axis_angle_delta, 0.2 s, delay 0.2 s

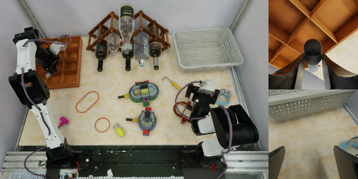R 332 -340 82, 93 -33 -14, -32 -94 7, 88. L 443 438 108, 19 -17 -97, -66 -75 1, 32. Camera -153 -37 957, 48 4 -87, 0 -100 -4

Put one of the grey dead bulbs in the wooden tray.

right position: 0.0 0.0 0.0
left position: -0.3 0.6 0.0; rotation: 0.64 0.42 0.64 0.9; gripper: 0.0
